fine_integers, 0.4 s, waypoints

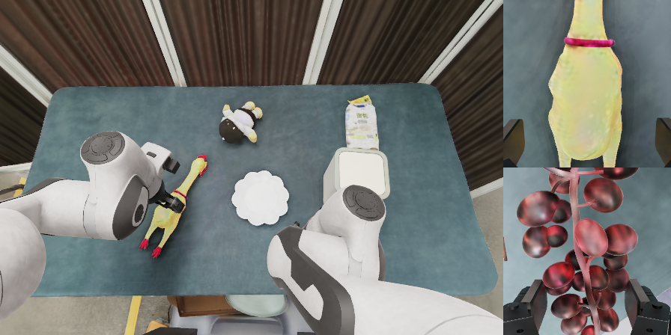R 296 -151 86, -15 13 -98, -67 -74 0, 51. L 418 227 110, 0 0 -100, -39 -92 0, 85. Camera 215 -24 845, 39 2 -92, 3 -100 -1
29609,-15085,8627,-28541,10957,2837,5093,41769,22687,10954,-30726,6319,22,8476

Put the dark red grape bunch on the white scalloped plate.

41014,-4436,7188,-28396,11213,3079,1092,41768,22661,10954,-30730,6312,12,8493
